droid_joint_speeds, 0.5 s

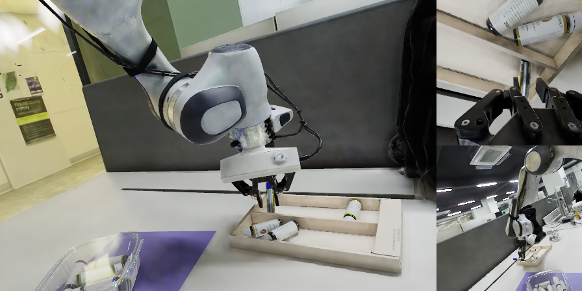R joints -5 48 -1 -99 30 162 -53, 715 -82 39, 29 10 -95, -33 94 -1, 29. Camera 162 -339 332, 82 52 -23, 48 -85 -22

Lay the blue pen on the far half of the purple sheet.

[-0.01, 0.05, 0.01, 0.03, 0.00, 0.02, -0.01, 0.66]
